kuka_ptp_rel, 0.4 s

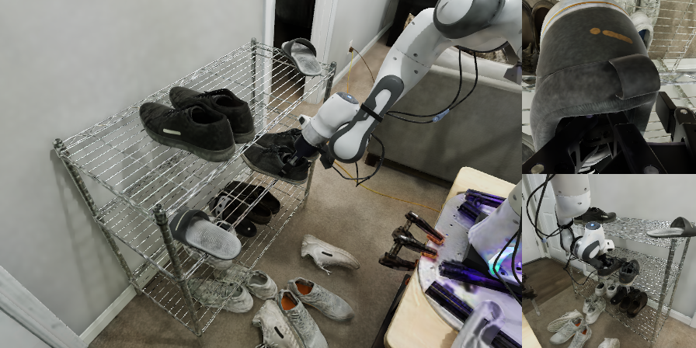R joints -39 63 25 -113 -37 188 -2, 623 -23 -95, 39 29 -88, -23 95 21, 36. Camera 205 672 659, 43 -58 -69, -79 -62 2

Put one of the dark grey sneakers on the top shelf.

PTP_REL {A1 0.52, A2 -0.11, A3 -0.29, A4 -0.07, A5 1.11, A6 0.10, A7 -0.75}
GRIP(0.5)
